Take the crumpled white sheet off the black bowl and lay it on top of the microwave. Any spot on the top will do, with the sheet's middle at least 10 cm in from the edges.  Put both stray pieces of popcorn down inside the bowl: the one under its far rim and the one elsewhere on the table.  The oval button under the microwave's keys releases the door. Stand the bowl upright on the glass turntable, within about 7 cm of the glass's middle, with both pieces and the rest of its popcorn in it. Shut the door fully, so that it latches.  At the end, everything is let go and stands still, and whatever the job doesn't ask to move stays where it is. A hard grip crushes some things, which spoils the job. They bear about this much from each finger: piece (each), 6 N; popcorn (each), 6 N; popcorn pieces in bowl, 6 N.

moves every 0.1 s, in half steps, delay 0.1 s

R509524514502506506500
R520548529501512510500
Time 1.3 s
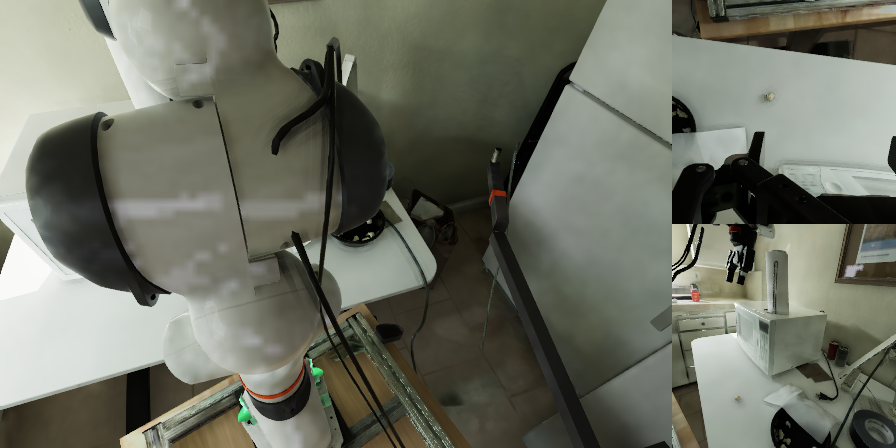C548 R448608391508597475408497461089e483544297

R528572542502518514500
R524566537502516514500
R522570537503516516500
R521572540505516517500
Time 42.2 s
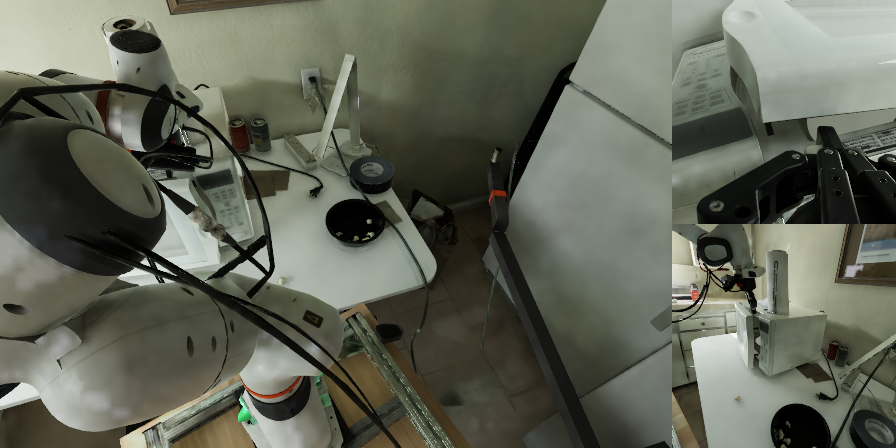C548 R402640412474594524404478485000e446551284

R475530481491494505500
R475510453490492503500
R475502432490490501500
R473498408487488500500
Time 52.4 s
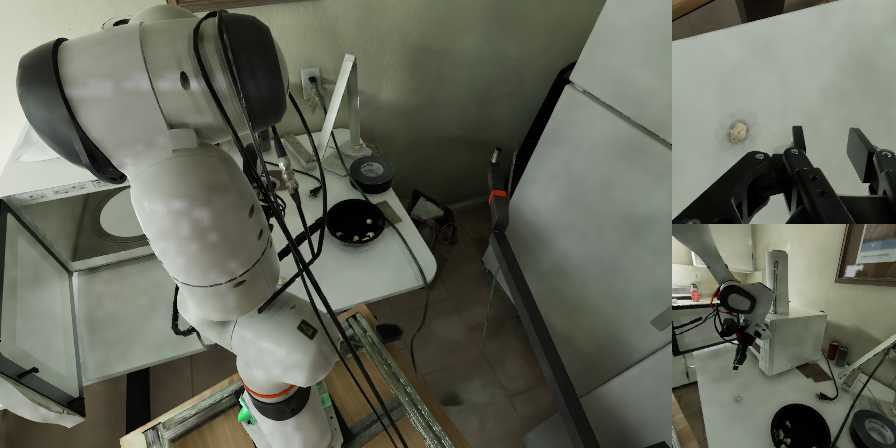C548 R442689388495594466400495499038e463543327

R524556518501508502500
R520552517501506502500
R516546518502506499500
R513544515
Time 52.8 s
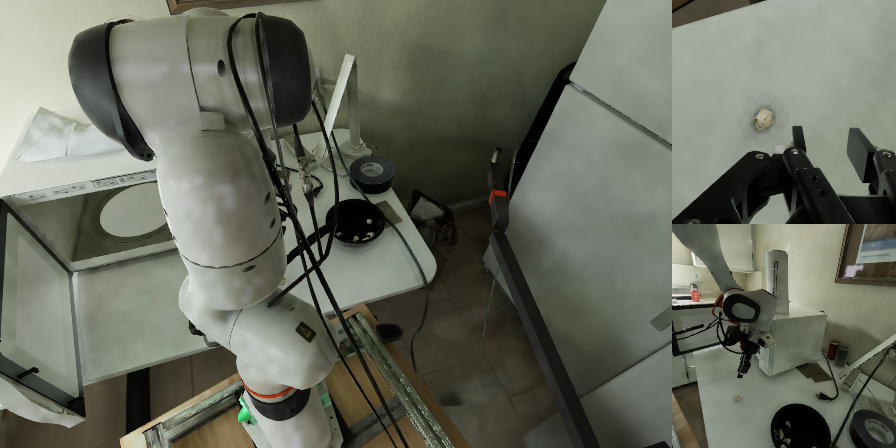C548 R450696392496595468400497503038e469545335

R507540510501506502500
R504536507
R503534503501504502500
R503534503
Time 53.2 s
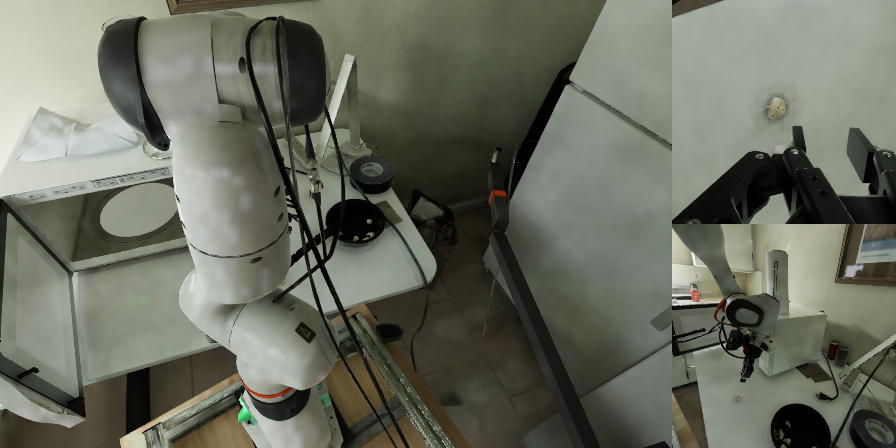C548 R453699395497595469400498506038e472546339

R503532503
R503532501501502502500e512512532
R499530498e508512527
R494526495
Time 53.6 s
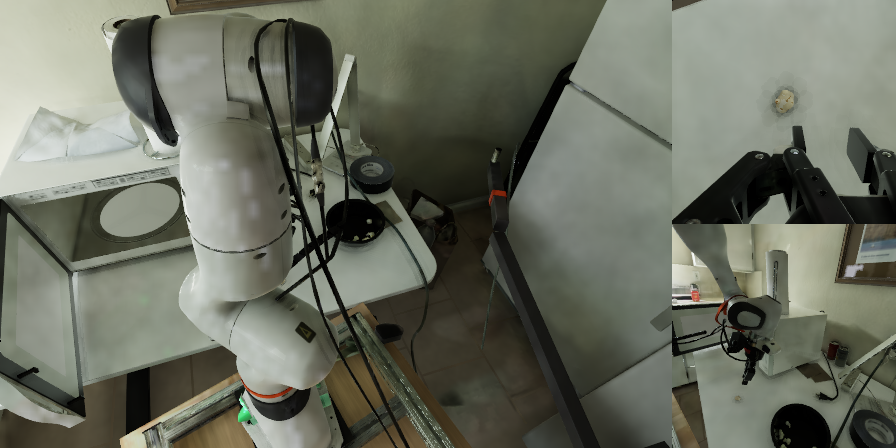C548 R455700397497595470400499507038e474547341

R487524492
R487522492
R486522490
R488522489
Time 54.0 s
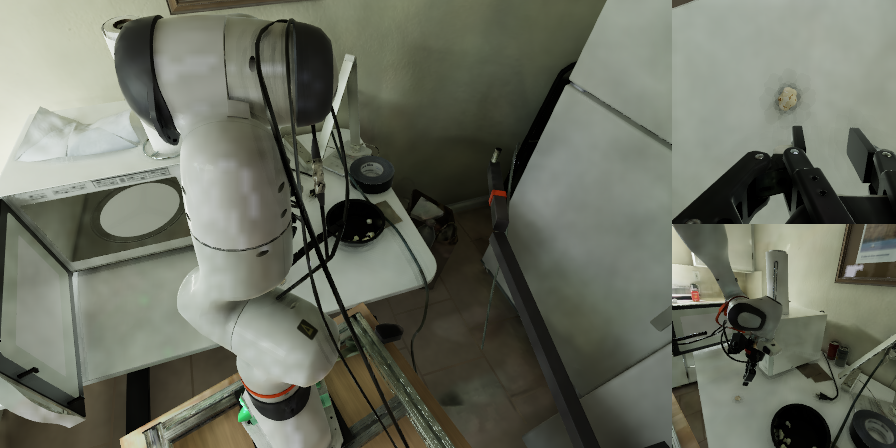C548 R455701397497595470400499508038e474547342

R489520491
R493514492
R498508492
R503502495
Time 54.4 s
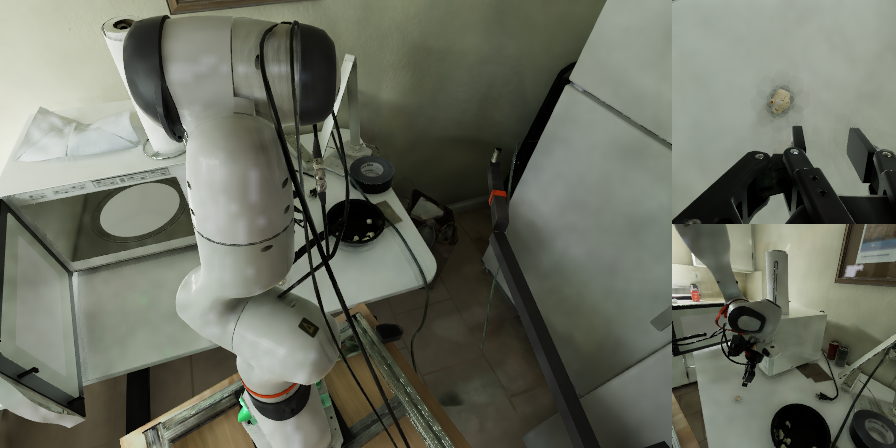C548 R454703396495595470400497507038e474548344

R503498497
R504496499
R502496499
R502496499
R502496499
R502496499
R502496499
R502496499
R502496499
R521508485501506497500
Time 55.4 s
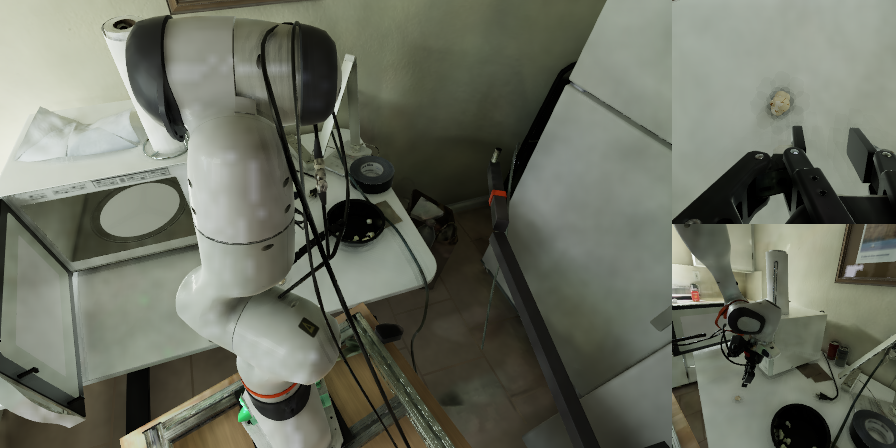C548 R454704396495595470400497507038e475548345

R535518472499514498500
R533518473500512500500
R537524472500514500500
R532528475501512502500
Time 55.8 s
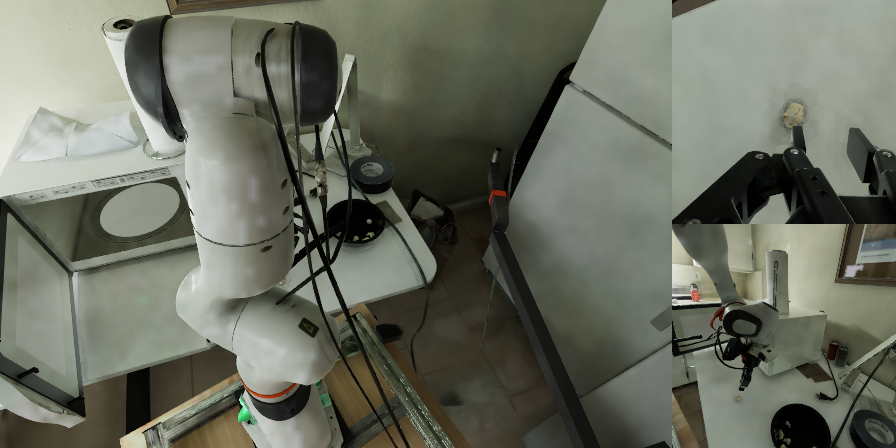C548 R457706393495595470401499512038e475548344

R527526479501510502500
R517528482499508503500
R510530486
R503532491
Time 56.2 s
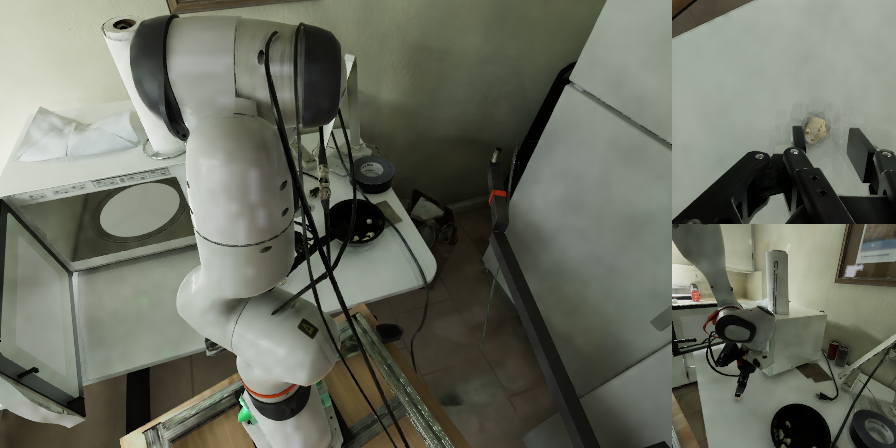C548 R461709390495596471401499516038e476548344

R500530494
R497530497
R495532497
R495532497
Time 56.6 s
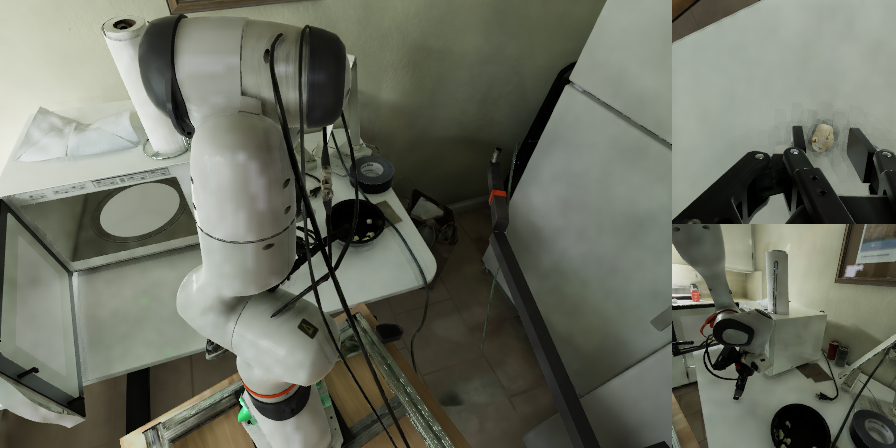C548 R462711388495596472401499516038e477549346

R494534495
R492530496
R493524498497502503494
R494520500497502503494
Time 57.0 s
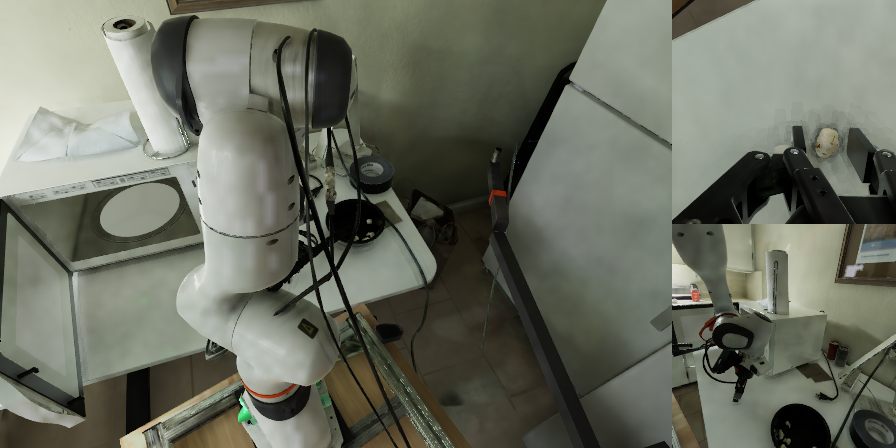C548 R462714388494596472401499517037e479550348

R494516502499502503495
R494514502
R494514502
R494512500
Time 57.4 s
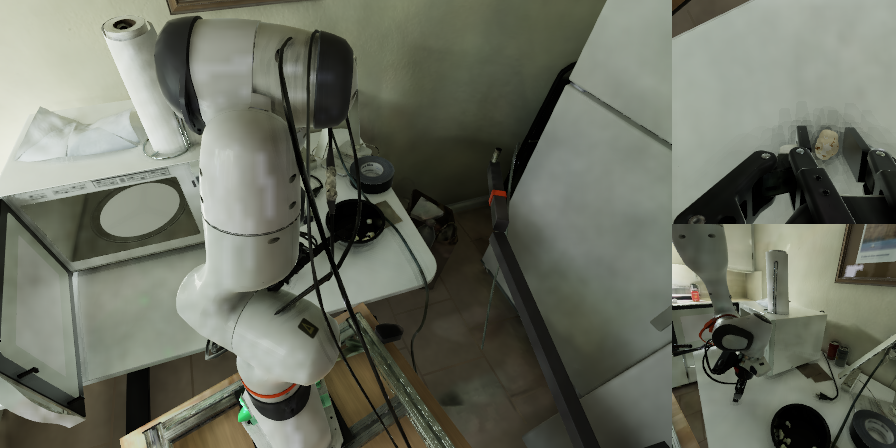C548 R462714388494596472401499517031e479551349

R496508501
R497504505
R498502507
R500500506
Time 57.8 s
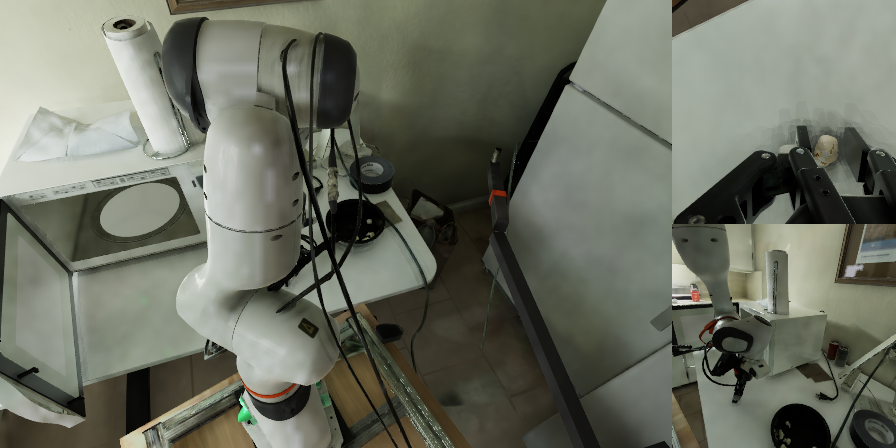C548 R461716387493595471402498518031e480552351

hold
hold
hold
hold
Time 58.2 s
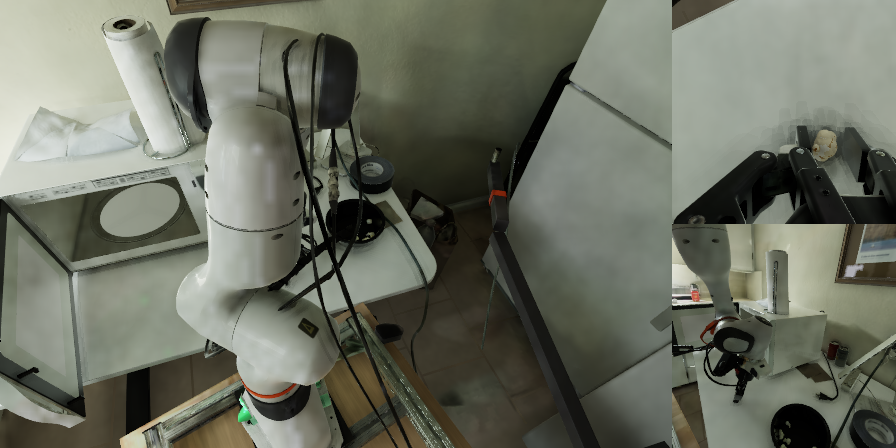C548 R461716388493595471402498518031e480552351

hold
R501498497498500501488
R501498497498500501488
R501498497498500501490
hold
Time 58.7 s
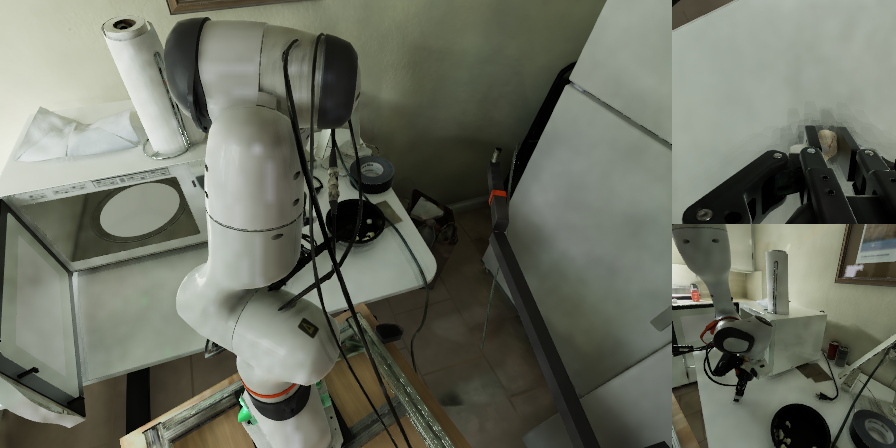C548 R461716388493595471402498518019e480552351

hold
hold
hold
hold
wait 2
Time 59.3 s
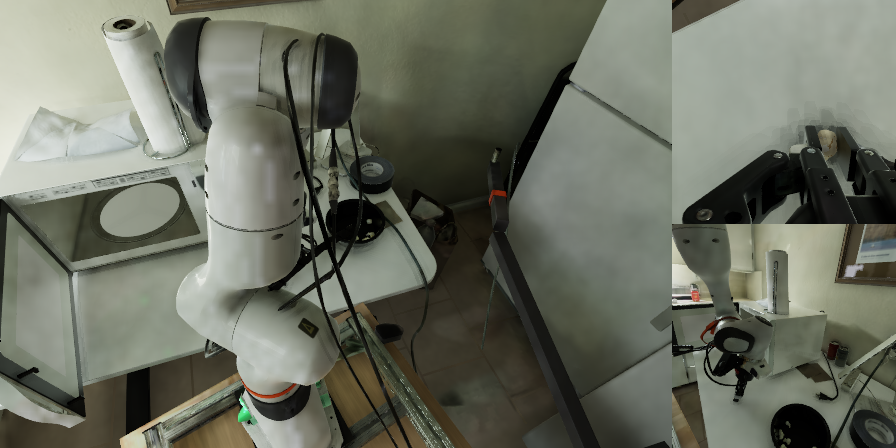C548 R461716388493595471402498518019e480552351

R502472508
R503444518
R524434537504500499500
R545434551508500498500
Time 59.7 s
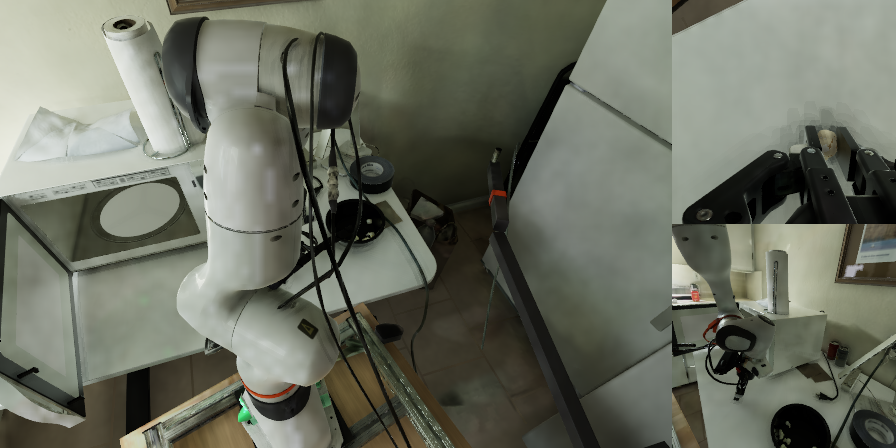C548 R461715388492595469402498519019e480552351

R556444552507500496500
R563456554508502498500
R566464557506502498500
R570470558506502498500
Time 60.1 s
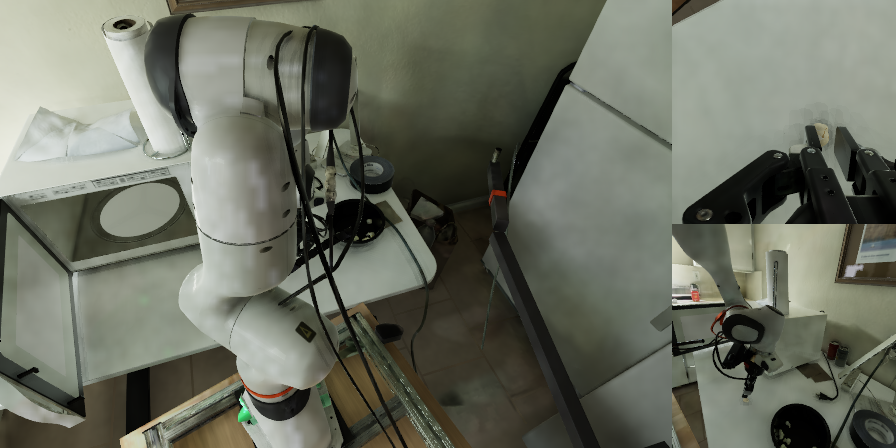C548 R469706398493596473402499521019e479549345

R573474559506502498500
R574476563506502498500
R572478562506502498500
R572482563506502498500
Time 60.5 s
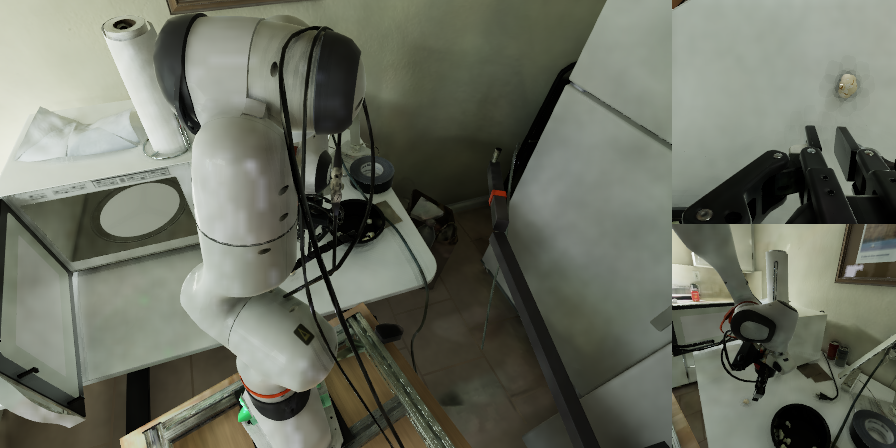C548 R479701407492597476403499525019e481549344

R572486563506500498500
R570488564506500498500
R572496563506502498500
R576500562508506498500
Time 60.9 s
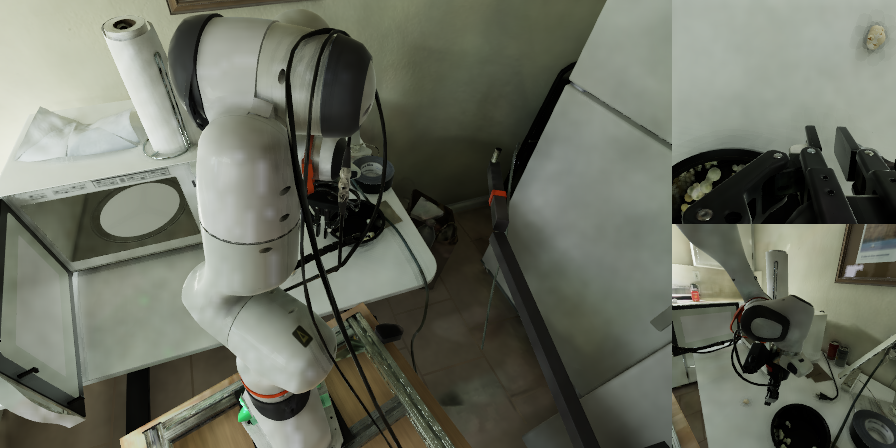C548 R490697416493598480404499528019e484549345

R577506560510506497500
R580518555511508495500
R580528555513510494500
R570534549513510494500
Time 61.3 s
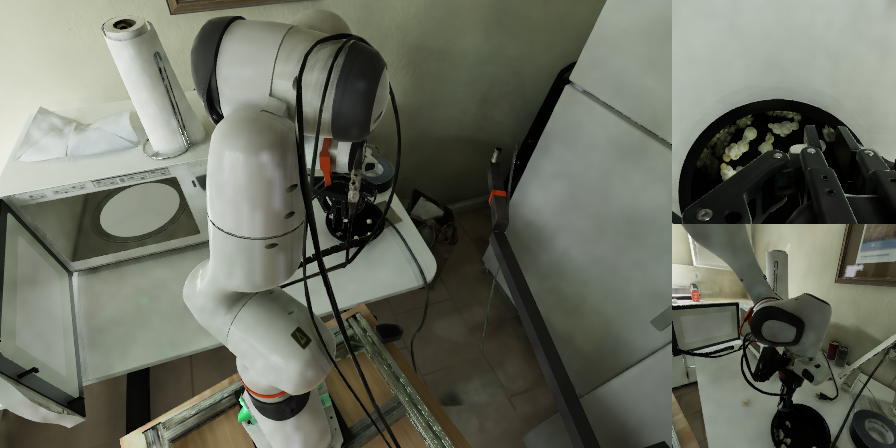C548 R500696423494598484405499532019e488551347

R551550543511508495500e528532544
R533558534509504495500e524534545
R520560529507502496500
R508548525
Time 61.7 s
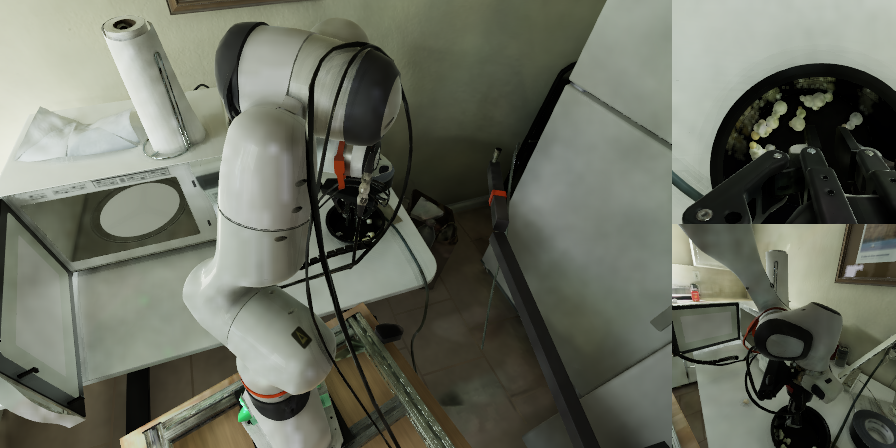C548 R510701428495599488407500536019e492555352

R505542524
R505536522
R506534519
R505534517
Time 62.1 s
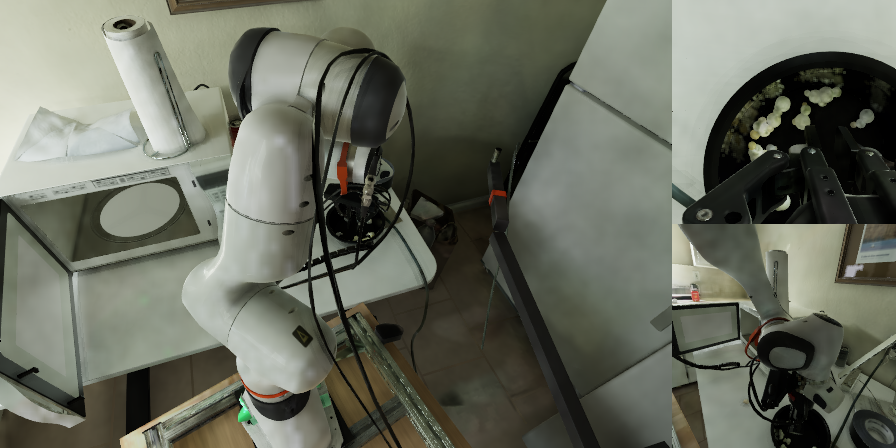C548 R511706429495599489407499536019e495558355

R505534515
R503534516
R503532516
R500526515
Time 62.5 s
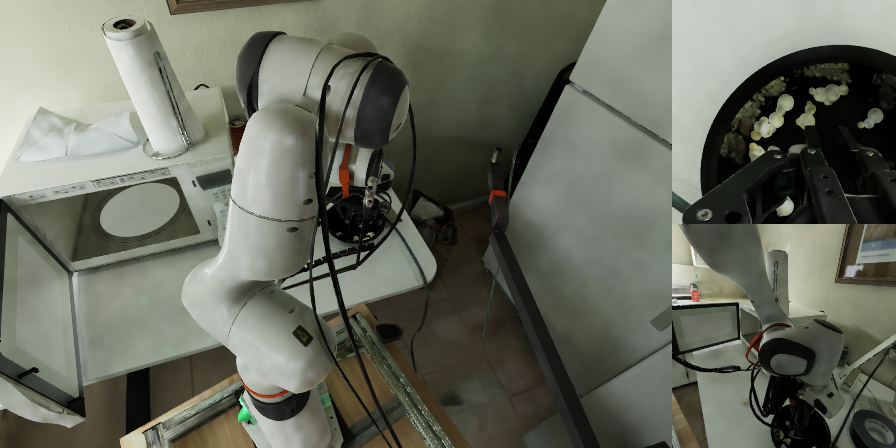C548 R512709430495599489407499536019e496559357

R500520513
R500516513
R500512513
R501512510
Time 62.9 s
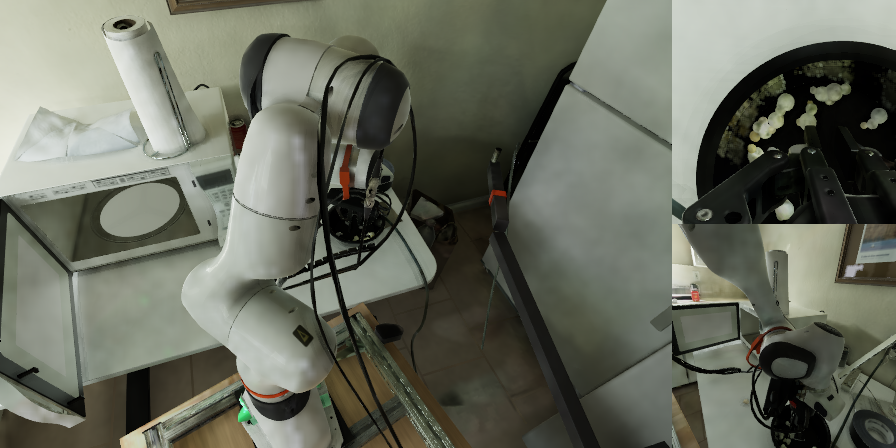C548 R512710430495599489407499536019e496560358

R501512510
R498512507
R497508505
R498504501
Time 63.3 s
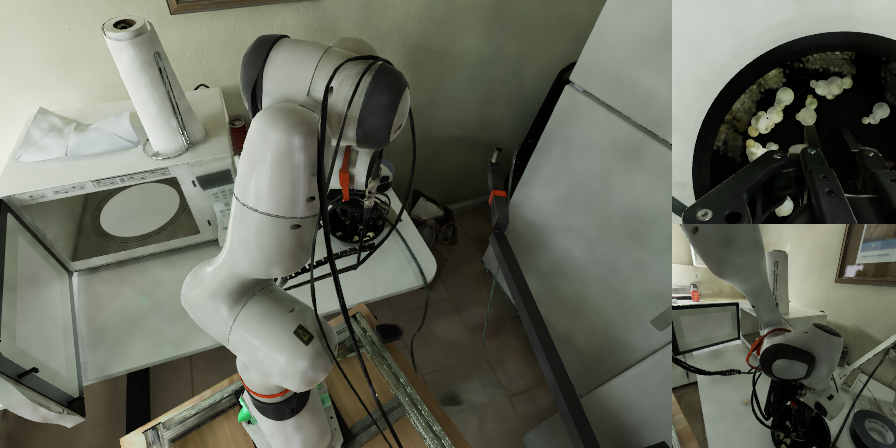C548 R512711431496599490407500536019e496561359

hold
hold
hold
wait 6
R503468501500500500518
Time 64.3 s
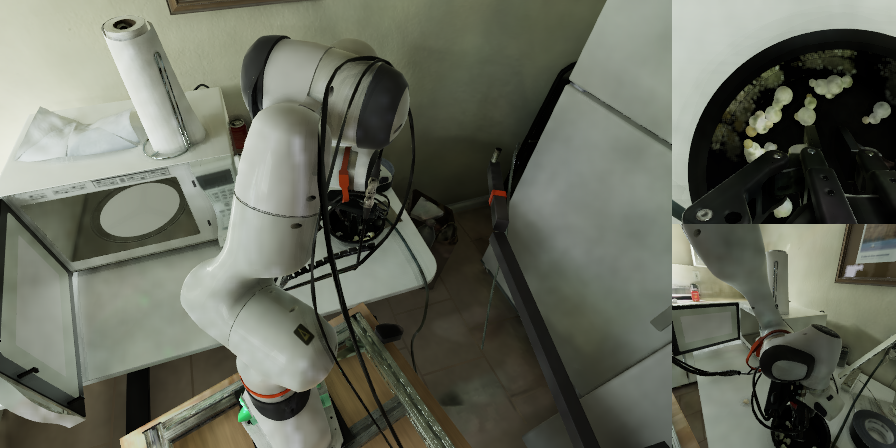C548 R512712432496599491407500537019e496561359

R503438503500500500518
R494412500498504501516
R481394491494506502506
R449418472491514505500
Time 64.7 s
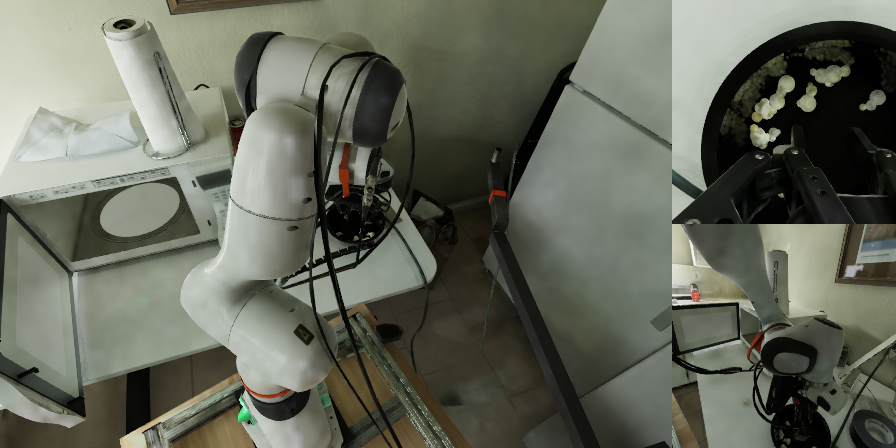C548 R513706433498600491407501537037e494559357

R425448454490522507500
R410480438488528508500
R421496443489524505500
R420500443489524505500
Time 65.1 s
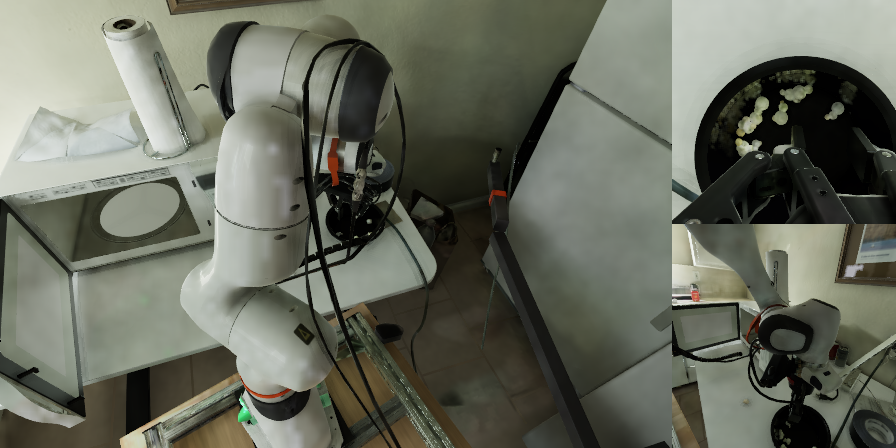C548 R506699430496599489410501544037e490554352

R416500445490526507500
R409498442488528508500
R424494450492524507500
R422496451490524507500
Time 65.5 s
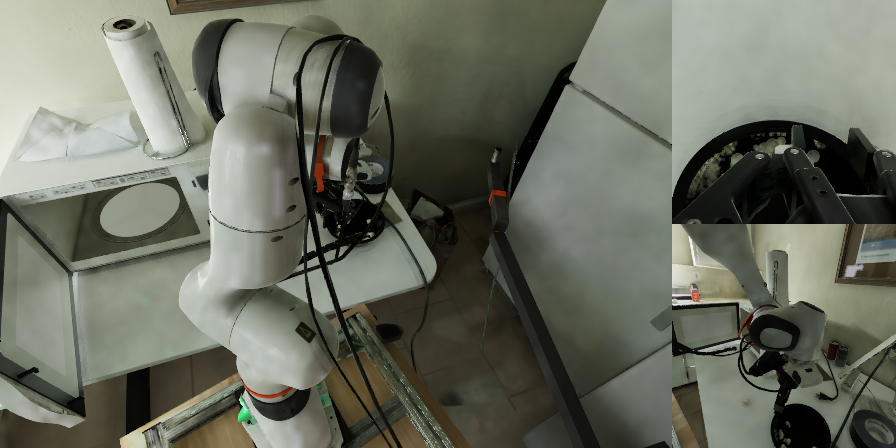C548 R494701423492598485417502556037e487552350

R419498448490526509500
R414500447491526511500
R425498454492522509500
R431498461494520508500
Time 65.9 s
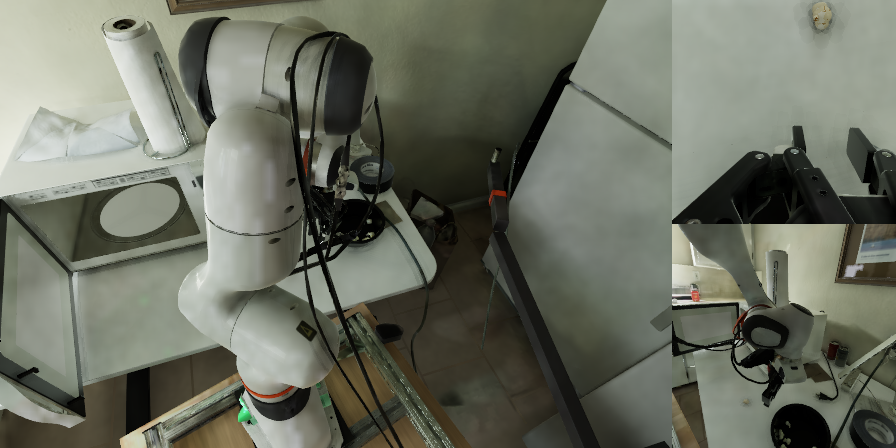C548 R483703416486597481424502565037e484551349

R439496467496518508500
R445496471496518508500
R452496475498516507500
R458496480497514505500
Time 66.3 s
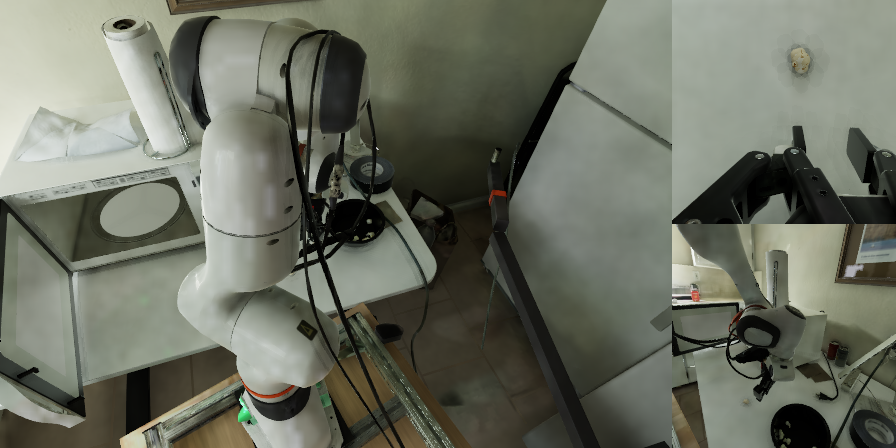C548 R475704411482596479430502571037e482551348

R464496484499510504500
R467494487499510504500
R469494489501508504500
R469492489501508504500
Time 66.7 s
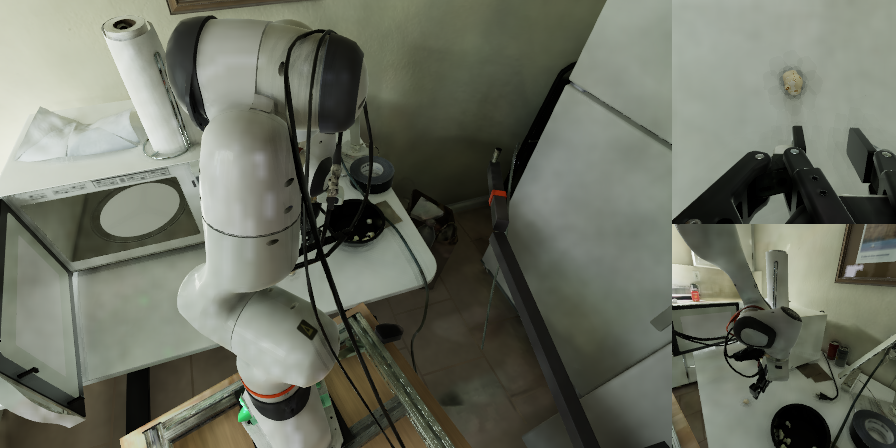C548 R472705409479595478433502574037e482551348

R469492489501508504500
R472492492501508504500
R477490494501506502500
R482490497
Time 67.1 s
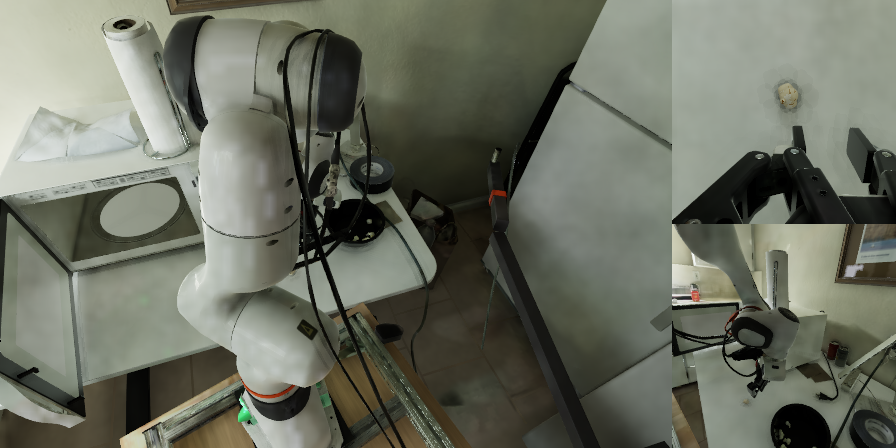C548 R469705408478595478435502576037e481550348

R485490498
R487490498
R487490500
R489490499
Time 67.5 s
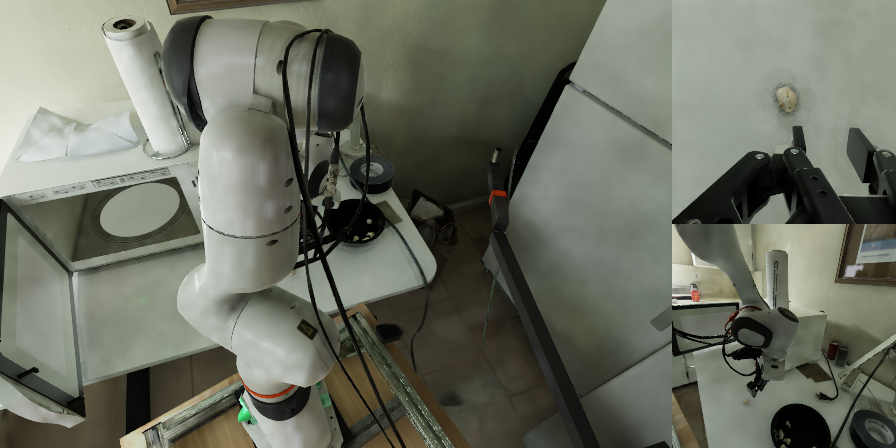C548 R468705408477595478435502576037e481550348

R491492499
R496496499
hold
hold
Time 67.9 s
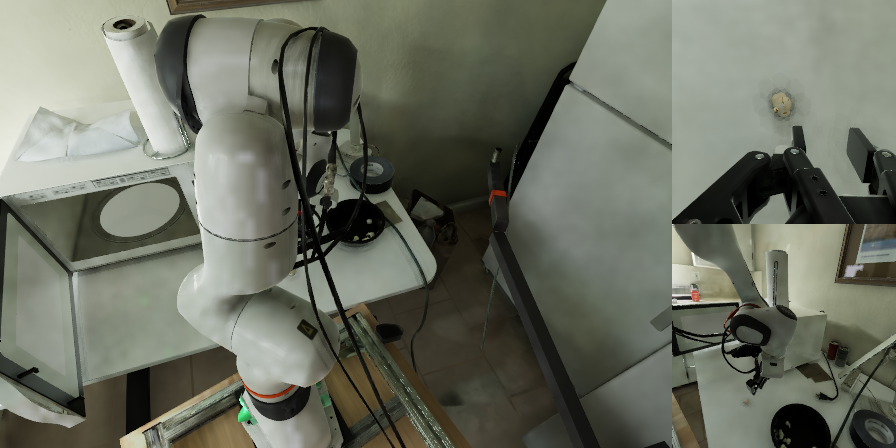C548 R467704407477595479436501577037e480550347

hold
hold
R503510482501484502500
R504520465501470502500
R505530450500458500500
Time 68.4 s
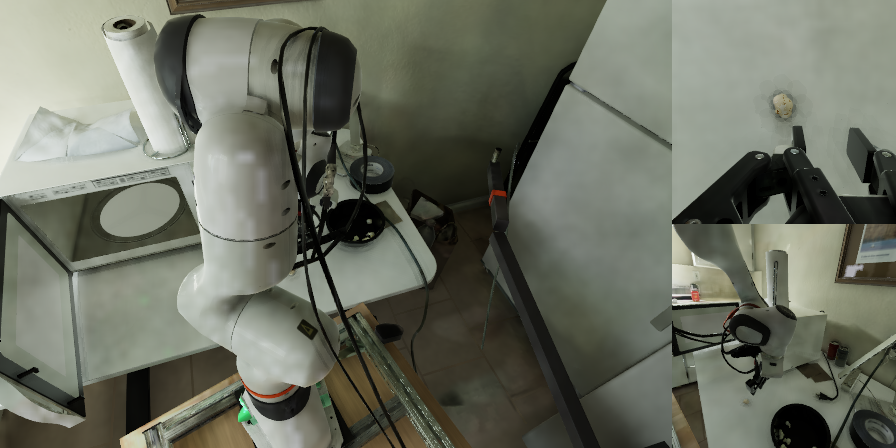C548 R467704406477595479434501575037e480549347

R507534448500456500500
R506530460500464500500
R504532472500474500500
R501534483500480500500
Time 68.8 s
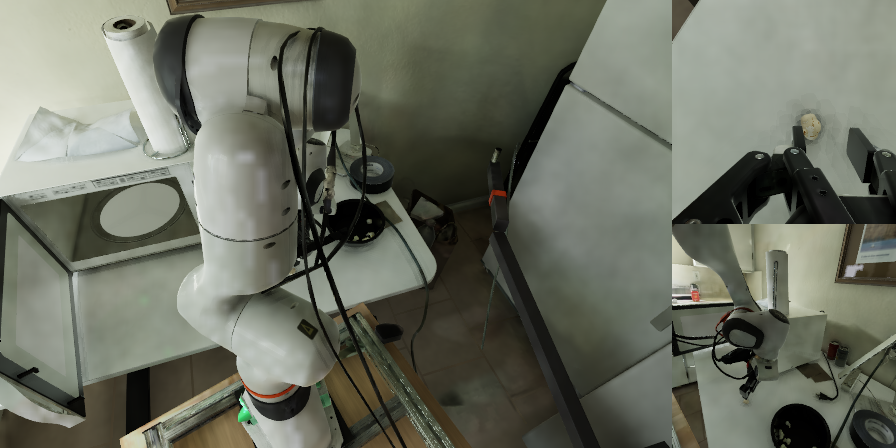C548 R467707399481595475423501564037e480550347

R501536489501484502500
R500534494501488502500
R501532497501490502500
R501532497501492502500
